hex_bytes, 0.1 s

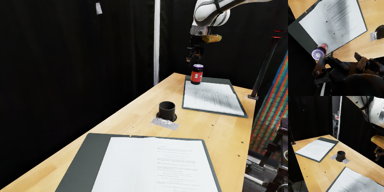R 295 297 904, -5 100 -2, -77 -5 -64, 88. Camera 474, 0 50 87, 100 1 0

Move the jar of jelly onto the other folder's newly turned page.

7E274B80380F7D87C2000
